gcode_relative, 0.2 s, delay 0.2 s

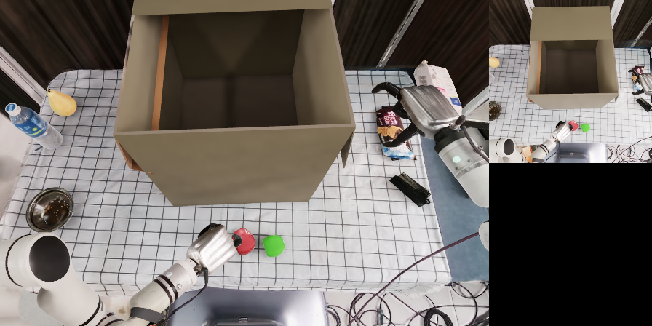R 553 -327 308, 23 57 -79, 90 19 40, 105, tips -18 63 141, -24 158 141, -27 81 82, -41 81 70, -57 80 61. L 321 54 94, 28 16 -95, 49 -87 0, 102, tips -17 61 142, -10 153 146, 9 80 89, 27 80 84, 43 78 76. Camera 207 -32 882, 40 1 -92, -2 -100 -2

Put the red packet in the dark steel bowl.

T1 G91 G1 X0.0 Y0.0 Z0.0 A0.0 B0.0 C0.0 S106.0
T2 G91 G1 X5.7 Y-27.1 Z-0.6 A1.9 B-3.0 C-2.4 S79.4
T2 M100 (thumb) 0.8 11.4 -5.3
T2 M100 (index) 2.6 -12.4 2.5
